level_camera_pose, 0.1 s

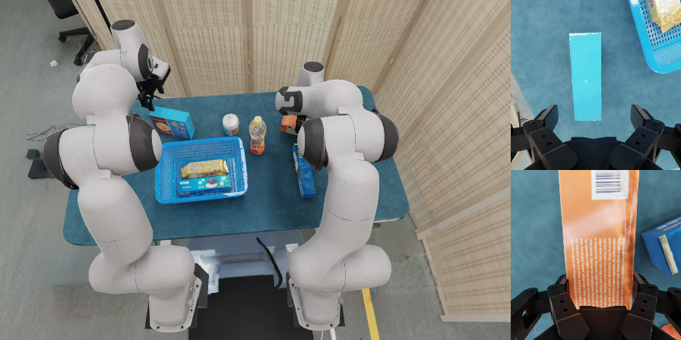R 198 1027 765, 0 100 -1, -33 -1 -94, 61. L -387 867 765, -1 100 0, -25 0 -97, 85. Camera 1100, 0 89 47, 100 0 0
R550757441500600499467499406061 L403717441499600500475500403085

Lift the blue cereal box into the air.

R549746440501600500467500406041
